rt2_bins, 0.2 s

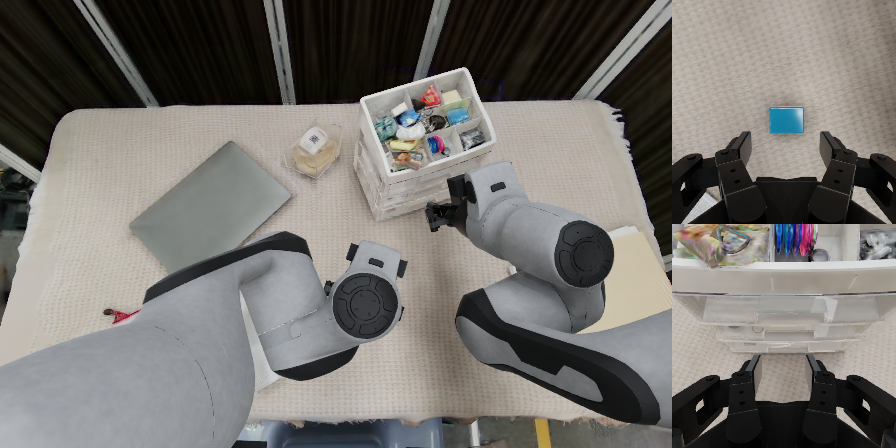R 548 -185 152, 52 20 -83, 37 -93 0, 40. L 379 -38 84, 17 -5 -98, -29 -96 0, 61. Camera 260 8 831, 34 1 -94, 3 -100 0

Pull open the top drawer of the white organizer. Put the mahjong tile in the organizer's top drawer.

0 132 128 127 128 125 128 136 130 127 124 128 128 128 72
